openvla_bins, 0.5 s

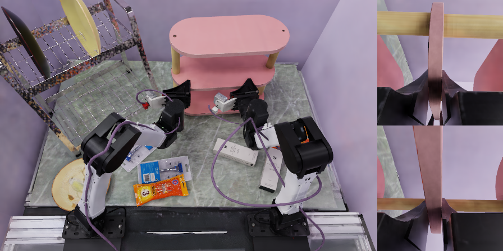R 221 -160 1006, -18 -84 52, 1 -53 -85, 16. L -8 -154 998, 1 -85 53, 2 -53 -85, 16. Camera 958, 1 -52 -85

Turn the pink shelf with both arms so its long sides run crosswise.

128 128 128 128 128 128 27 128 128 128 128 128 128 28
